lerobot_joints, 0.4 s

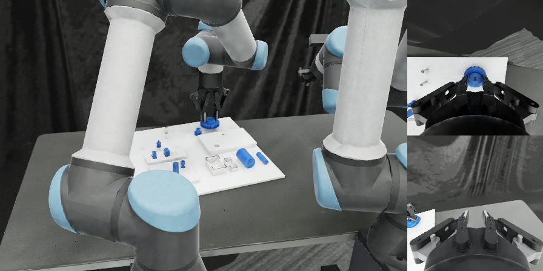R joints -199 -86 143 -197 -86 -4, 520 -266 190, 75 -18 -64, -22 -97 1, 34. L joints -211 -55 90 -125 -90 -39, 639 25 49, 0 1 -100, 14 -99 -1, 31. Camera -603 313 661, 86 -19 -47, -21 -98 0
{"right_j1.pos": -198.6, "right_j2.pos": -86.1, "right_j3.pos": 142.9, "right_j4.pos": -197.2, "right_j5.pos": -85.7, "right_j6.pos": -4.0, "right_grip.pos": 40, "left_j1.pos": -210.6, "left_j2.pos": -54.7, "left_j3.pos": 89.8, "left_j4.pos": -124.6, "left_j5.pos": -89.9, "left_j6.pos": -38.9, "left_grip.pos": 36}

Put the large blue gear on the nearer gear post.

{"right_j1.pos": -198.6, "right_j2.pos": -86.1, "right_j3.pos": 142.9, "right_j4.pos": -197.2, "right_j5.pos": -85.7, "right_j6.pos": -4.0, "right_grip.pos": 40, "left_j1.pos": -210.6, "left_j2.pos": -55.7, "left_j3.pos": 89.2, "left_j4.pos": -123.4, "left_j5.pos": -89.9, "left_j6.pos": -39.0, "left_grip.pos": 0}
